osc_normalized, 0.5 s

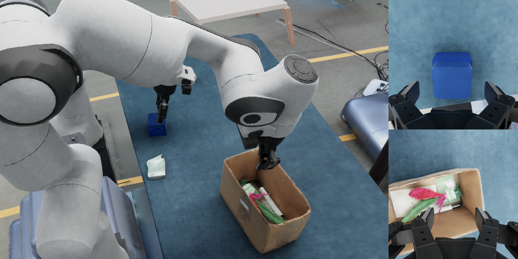R 446 -186 243, -3 20 -98, 8 98 20, 55. L 274 200 88, -20 5 -98, -21 -98 0, 85. Camera 111 -695 965, 21 65 -73, 95 -31 0

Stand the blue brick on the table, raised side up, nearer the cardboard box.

[0.051, -0.041, -0.190, 0.031, 0.065, -0.290, -0.28, -0.049, 0.009, -0.255, 0.000, 0.000, 0.000, -1.00]
